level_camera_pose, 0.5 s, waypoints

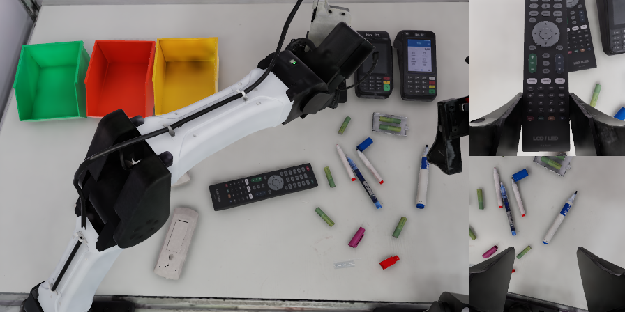R 323 528 250, -14 83 55, 97 0 24, 73. L 121 593 419, 16 66 73, 97 3 -24, 50. Camera 703, -3 91 42, 100 4 0
R581632313486583555597500524073 L530648355516566573597503476050

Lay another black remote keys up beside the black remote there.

R581632313486583554597500524074 L532659371506558581600500493036
